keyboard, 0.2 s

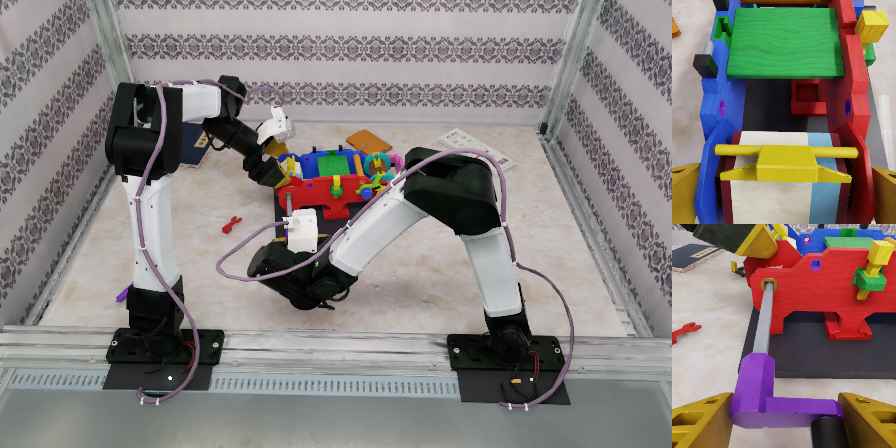R -69 734 727, -11 29 95, 99 -1 12, 53. L -110 696 917, 73 68 7, 10 0 -100, 82. Camera 820, 0 69 73, 100 0 0

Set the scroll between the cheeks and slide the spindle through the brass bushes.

R> x41 L> a1 f1 x41
